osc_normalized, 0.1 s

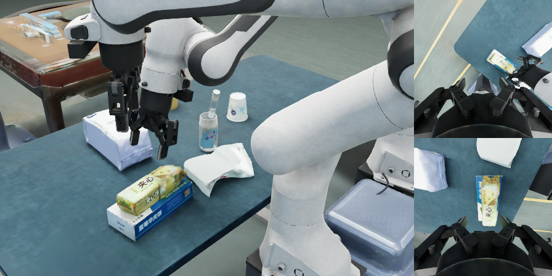R 364 359 172, 1 27 -96, -99 -12 -5, 85. L 249 480 354, 0 0 -100, 66 -75 0, 85. Camera -386 902 758, 61 -60 -52, -71 -71 0

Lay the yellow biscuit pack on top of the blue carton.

[-0.001, -0.002, -0.004, 0.000, 0.000, 0.000, -1.00, 0.000, 0.000, 0.000, 0.000, 0.000, 0.000, -1.00]
